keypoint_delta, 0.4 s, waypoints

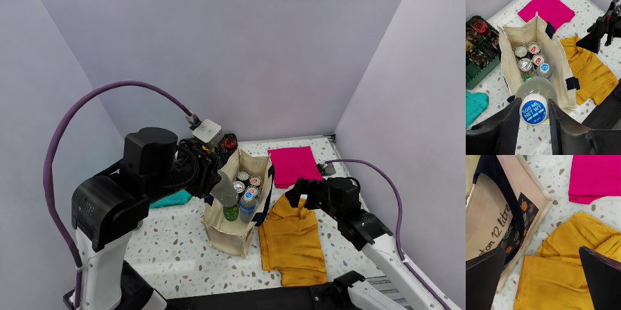R 217 669 362, -36 48 80, 92 32 22, 85. L -57 421 281, 56 50 66, 77 -2 -64, 30. Camera 901, -2 78 62, 100 2 0

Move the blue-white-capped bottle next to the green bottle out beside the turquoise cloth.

R500500500 L443474482460467555503465512
